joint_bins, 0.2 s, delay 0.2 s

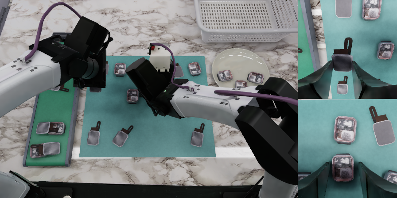R joints 48 114 65 -3 35 34, 355 -18 25, 76 0 -65, 2 -100 2, 51. L joints -28 94 65 -37 -12 -26, 325 161 91, 46 1 -89, 1 -100 0, 34. Camera 7 3 704, 40 0 -92, 2 -100 1

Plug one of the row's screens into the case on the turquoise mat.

124 119 136 112 116 115 151 128 128 128 128 128 128 67
